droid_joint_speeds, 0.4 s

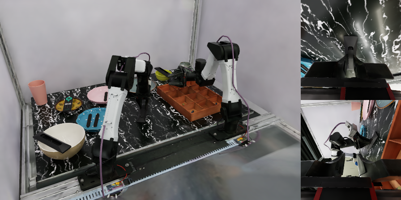R joints -9 114 44 68 -78 90, 363 -185 152, 36 93 -1, -2 0 -100, 40. L joints -42 131 108 -51 -3 -11, 355 -14 34, 24 -14 -96, -51 -86 0, 16. Camera -633 421 705, 78 -37 -51, -44 -90 0

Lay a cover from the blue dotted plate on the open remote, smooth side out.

[0.00, 0.00, 0.00, 0.00, 0.00, 0.00, 0.53, 0.00, 0.01, 0.02, 0.00, 0.00, 0.00, 0.65]
